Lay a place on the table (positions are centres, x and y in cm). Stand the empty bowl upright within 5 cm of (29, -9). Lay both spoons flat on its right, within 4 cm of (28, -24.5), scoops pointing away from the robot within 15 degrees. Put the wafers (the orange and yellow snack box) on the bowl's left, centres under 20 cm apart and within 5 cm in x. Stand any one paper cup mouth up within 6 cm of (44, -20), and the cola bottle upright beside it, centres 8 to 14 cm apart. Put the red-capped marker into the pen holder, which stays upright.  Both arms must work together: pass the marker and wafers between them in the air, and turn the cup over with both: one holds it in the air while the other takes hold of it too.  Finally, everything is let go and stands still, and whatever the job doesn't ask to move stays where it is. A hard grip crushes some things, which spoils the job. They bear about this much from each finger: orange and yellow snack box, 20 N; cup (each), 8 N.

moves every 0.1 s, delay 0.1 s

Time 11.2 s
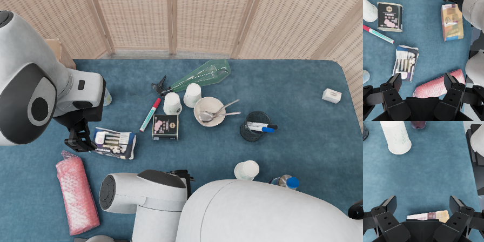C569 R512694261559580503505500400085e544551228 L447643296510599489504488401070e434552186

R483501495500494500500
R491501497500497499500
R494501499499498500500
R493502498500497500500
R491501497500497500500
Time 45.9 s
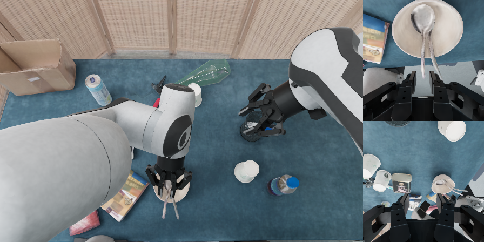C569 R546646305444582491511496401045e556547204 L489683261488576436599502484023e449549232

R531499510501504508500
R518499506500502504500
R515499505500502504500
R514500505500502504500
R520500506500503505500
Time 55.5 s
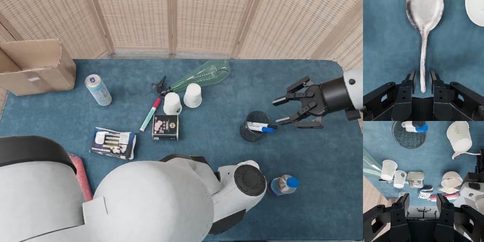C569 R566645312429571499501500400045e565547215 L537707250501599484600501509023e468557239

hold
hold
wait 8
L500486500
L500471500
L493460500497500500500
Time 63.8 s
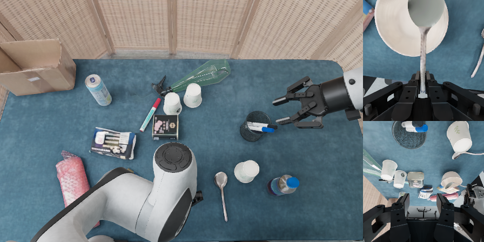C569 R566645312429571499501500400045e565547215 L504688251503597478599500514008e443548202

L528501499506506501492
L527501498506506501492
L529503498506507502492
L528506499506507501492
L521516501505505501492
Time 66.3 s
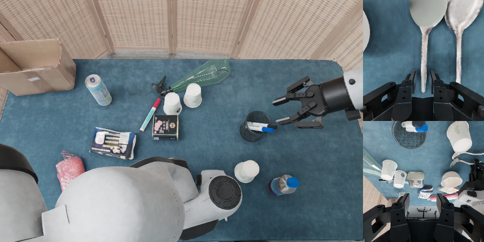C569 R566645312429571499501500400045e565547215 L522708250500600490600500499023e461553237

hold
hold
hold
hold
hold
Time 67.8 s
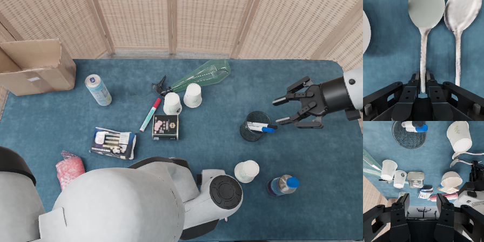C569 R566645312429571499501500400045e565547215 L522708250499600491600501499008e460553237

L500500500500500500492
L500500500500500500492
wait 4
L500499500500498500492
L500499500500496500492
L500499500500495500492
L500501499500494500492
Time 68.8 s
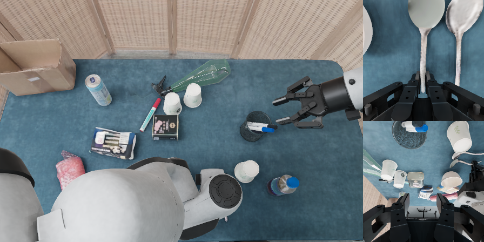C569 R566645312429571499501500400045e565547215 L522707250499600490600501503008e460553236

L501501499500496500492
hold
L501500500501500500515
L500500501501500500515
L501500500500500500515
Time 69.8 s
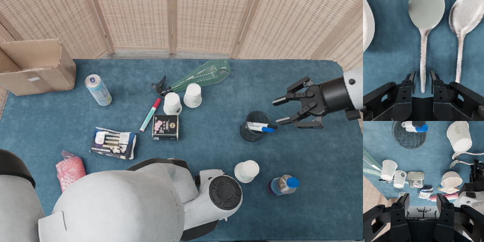C569 R566645312429571499501500400045e565547215 L522708250500600491600501506023e460552235

hold
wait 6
L500483500
L500466500
L492457507501501500507
L486461511502503500507
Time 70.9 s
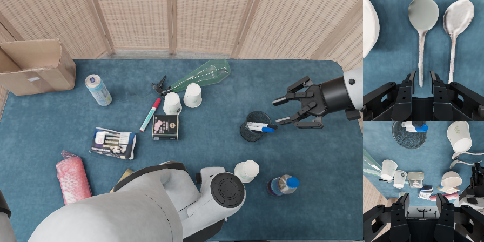C569 R566645312429571499501500400045e565547215 L522697251500600492600501506025e456550225

L480479518503504500505
L479490522503505500500
L478496524504505500500
L477495526504505499500
L477494525505505500500
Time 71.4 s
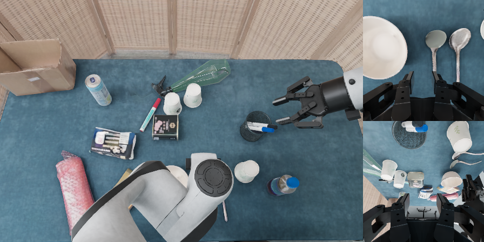C569 R566645312429571499501500400045e565547215 L512690263500600498600500497030e450548209

L477494523505505500500
L478495524505505500500
L478495525504505500500
L477496525504505500500
L478496525505505499500
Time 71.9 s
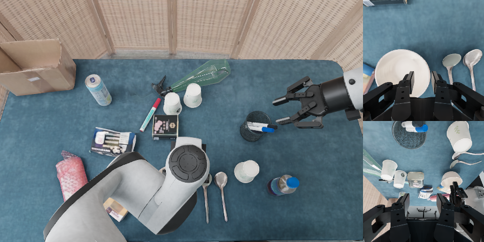C569 R566645312429571499501500400045e565547215 L502687275501600506599500488030e447547206

L477497525505505499500
L477499524505506500500
L477500525504506500500
L478501525504505499500
L478502525504505499500
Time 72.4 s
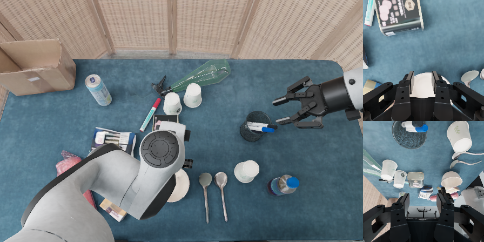C569 R566645312429571499501500400045e565547215 L491687289504599514598500479030e446547209

L478502525504505499500
L478503524504505499500
L478504524504505499500
L479505524505505499500
L479506524504506498500
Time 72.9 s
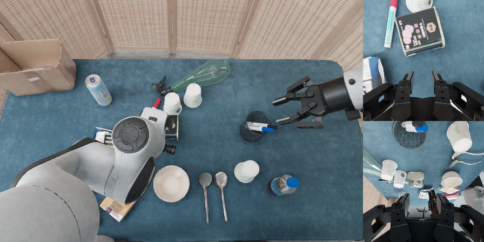C569 R566645312429571499501500400045e565547215 L480688301507597521595500470030e446547218

L479506525504506498500
L479506525504505498500
L489502515503503499500
L491502511502503499500
L491501512502503499500
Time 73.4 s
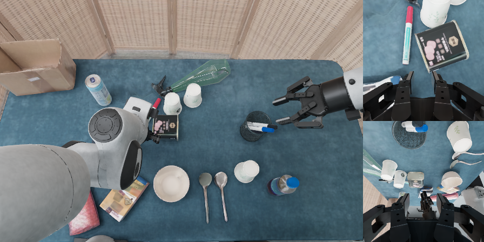C569 R566645312429571499501500400045e565547215 L472690311511596526593499463030e444548228

L486503516502503499500
L492503510
L496501507502501499500
L495501506502502499500
L494502506
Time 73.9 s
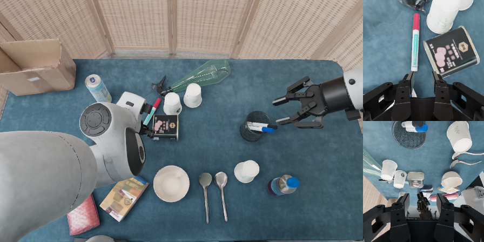C569 R566645312429571499501500400045e565547215 L467691317513595529591500459030e445549232

L496501507
L495500506501501500500
L495501505
L496502505501501499500
L498501504
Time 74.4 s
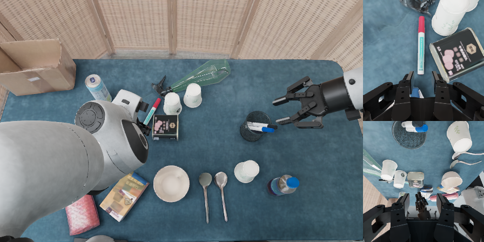C569 R566645312429571499501500400045e565547215 L465692320514594530591500458030e446550235

L499500502
hold
hold
hold
L501510502
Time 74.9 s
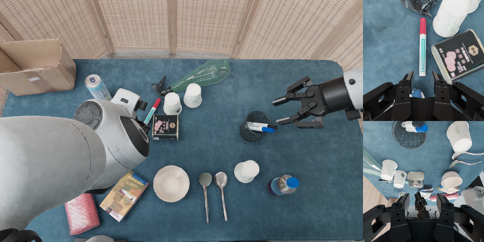C569 R566645312429571499501500400045e565547215 L465692321514594530591500458030e448551238

L502519505500501500500
L504525508
L504521510
L502513507
L501510505
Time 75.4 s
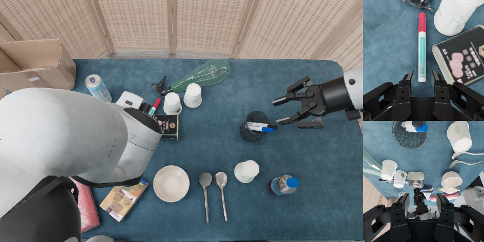C569 R566645312429571499501500400045e565547215 L466702323515594530590500457030e452555249

L501509503
L501509503
L500505502
L501504502
L502504502
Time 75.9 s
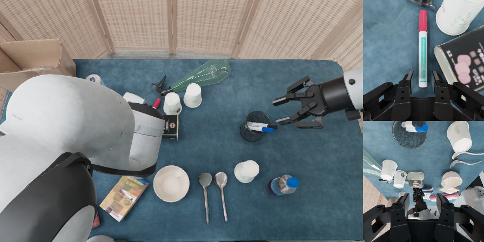C569 R566645312429571499501500400045e565547215 L466705325515594530590500457030e453558254

L502507503
L502508503
L501505502
L501502501
hold
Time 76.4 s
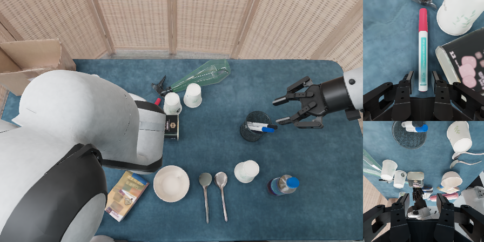C569 R566645312429571499501500400045e565547215 L466708326514594530590500457030e455560256

L501500500500501500470
L501500500500501500470
L500500500500501500473
L500500499500500500483
L500501499500500500486
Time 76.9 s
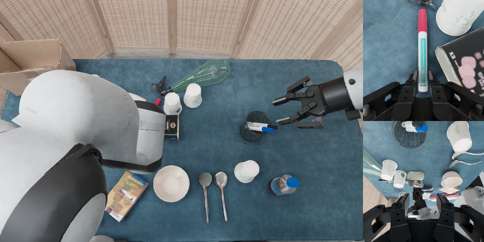C569 R566645312429571499501500400045e565547215 L467708326515594530590500456014e455560256

L500500499500500500486
L500501499500500500486
hold
hold
hold
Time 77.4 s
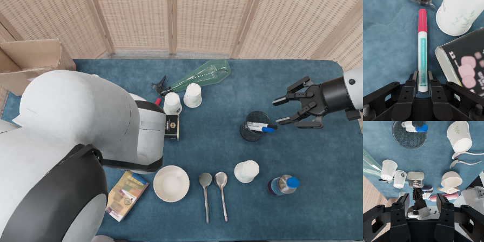C569 R566645312429571499501500400045e565547215 L467708326515594530590500457014e454559254

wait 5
L500485500
L500473500
L499472500
L500472498
L501471500500501500490
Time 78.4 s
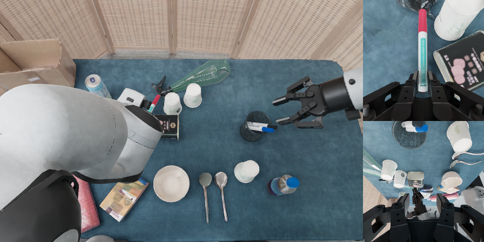C569 R566645312429571499501500400045e565547215 L466699325515594530590500456014e449554245

L502460501
L503458494502507496490
L506462491504513494490
L510472493505516492490
L510483492505516493490
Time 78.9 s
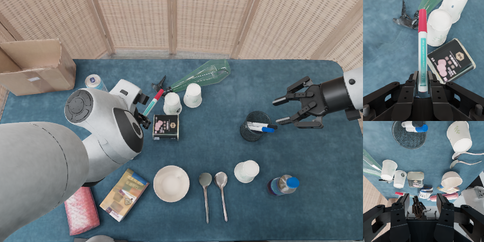C569 R566645312429571499501500400045e565547215 L470682323526591531581496442014e442548228

R488500499500500502500 L509489492505515493490
R476500498500500504500 L509487494506515492490
R467501497500500505500 L509486493506516492490
R468501497500500504500 L508488492505516493490
R469501497500500505500 L509487492505516493490
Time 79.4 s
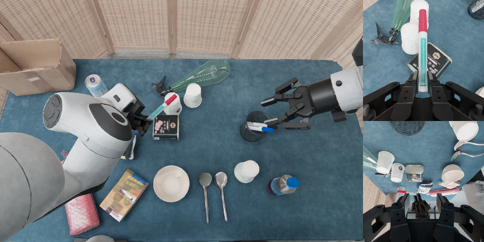C569 R555645311425566499502500400045e564547214 L475677318546585527560493420014e437547221

R468502498500500505500 L509486492505516492490
R468502498500501505500 L507487492505515492490
R469501498500501504500 L507488492505515493490
R469500497500501504500 L508488492505516493490
R469501497500500505500 L508487492505516493490
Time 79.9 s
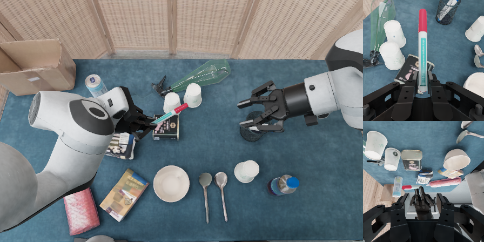C569 R539645310419559498501499400045e562546213 L480672313564575517533493406014e434546217

R481501498501500503500 L503491497503509496490
R485502499501500502500 L503492497503507497490
R485500500500501503500 L505493496503509497490
R479501498500500503500 L505491496503510495490
R488502499 L500494500502506497490
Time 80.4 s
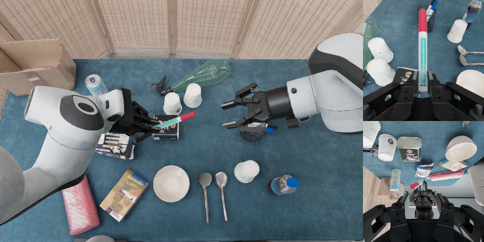C569 R529646309416554498502499400045e560546212 L483668310572569508515496401014e433546217

R492501499500500501500 L501496499502504498490
R492499499 L502496499502505499490
R490500498500500502500 L502495499502505498490
R491501499 L501495500501504498490
R493501499500501501500 L500497500501503499490
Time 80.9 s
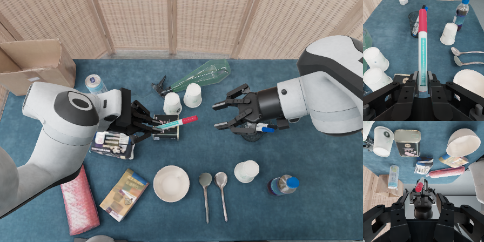C569 R524646309414552498502499400045e560546212 L484667309575566504507498400014e432547218

R493501500501500501500 L501497500502504499490
R492500500 L501496501502504499490
R495501499500500501500 L500497500
R498501499 L499498502
L499498502
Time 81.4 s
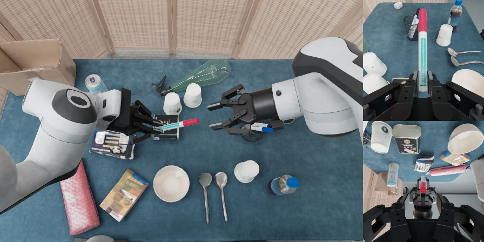C569 R522646308414550498502499400045e560546212 L485666308576565501502500400014e432547218

L499498502
L499498502
L499498502
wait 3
R491507501
R484512501500501501500
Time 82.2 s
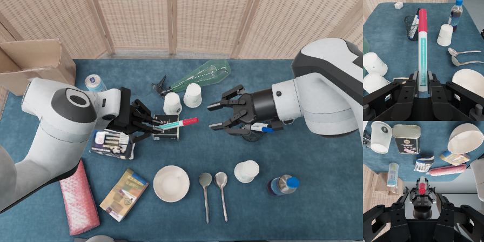C569 R521646309413550498502500400045e560547213 L485666309576565501502500400014e432547218

R485513501
R488509501
R491505502
R487507501
R492507500
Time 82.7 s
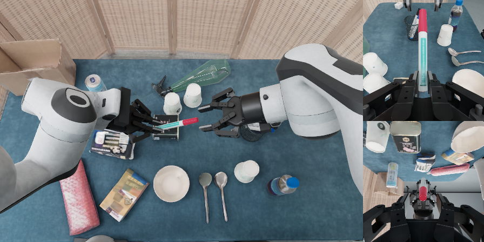C569 R514651309413549499501500400045e559547215 L485666309576565501502500400014e432547218

R495505500
R495504500
R493505500
R492505500
R493504501
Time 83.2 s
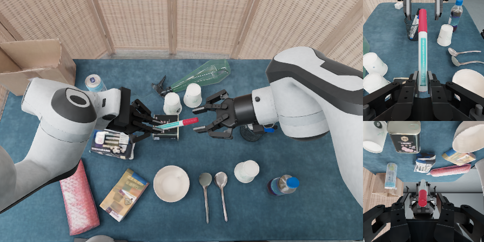C569 R511653309413549499501500400045e559547217 L485666309576565501502500400014e432547218

R494504501
R497503500
R499502500
R500501500500501499460
R500501500500501499460
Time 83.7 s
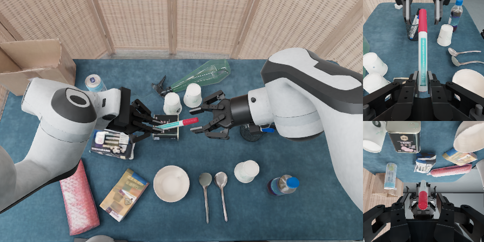C569 R510653309413550499501500400042e559547217 L485666309576565501502500400014e432547218

R499501500500500500460
R499500500500500500467
R499500500500500500477
R500500500500500500485
R500500500500500500486
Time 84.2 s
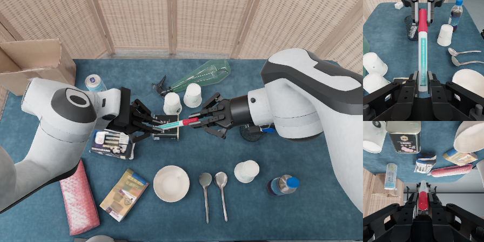C569 R510654309413550499501500400015e559547217 L485666309576565501502500400014e432547218

R500500500500500500486
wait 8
L500500500500500500531
L500500500500500500531
L500500500500500500530
L500500500500500500522
L500500500500500500513
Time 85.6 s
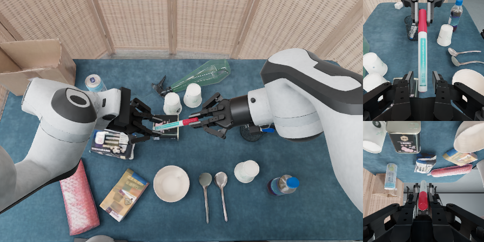C569 R510654309413550499501500400015e559547217 L485666309576565501502500400041e432547218

hold
hold
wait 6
R510495501 L491492500
R520489501501500499490 L481485500
R529487501502497494490 L481485506497494503525
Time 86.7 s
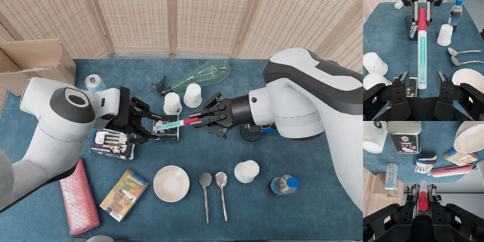C569 R513652309413550500500500400015e559547216 L482663309576565502502500400045e432547217

R529490501503495489490 L488493511495490507525
R525494503503493485490 L504506516494488511522
R524496504503493485490 L509510519493486511513
R525497503503492484490 L510512520493485511505
R525497503504492484490 L509512520493485511500
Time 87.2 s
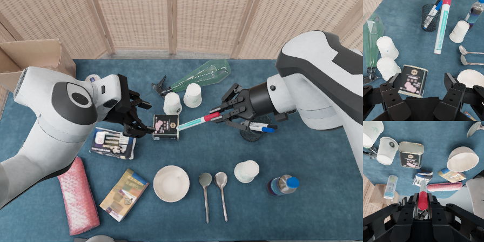C569 R527648311428569494513506401015e558546211 L481664317563577510526491404070e433547215

R526497503504493483490 L509511520493486511500
R525497503504493484490 L509511520493486511500
R526497504504493484490 L509512520493486511500
R526497504504493484490 L509511520493486511500
R526496504504493483490 L508511520493486511500
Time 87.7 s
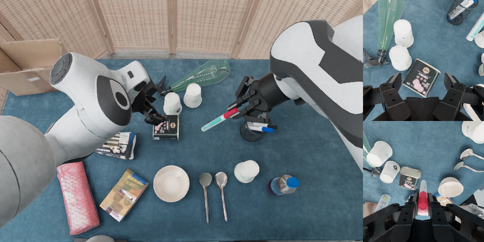C569 R540647313452588493528508404015e556547207 L485669326544589514552487416070e440547224

R525496503504493483490 L508511521493485511500
R525496504505493483490 L508512520492485511500
R526497504505493484490 L509511520492486511500
R527497503504493484490 L508511520493486511500
R526497503504493484490 L508510519493486511500
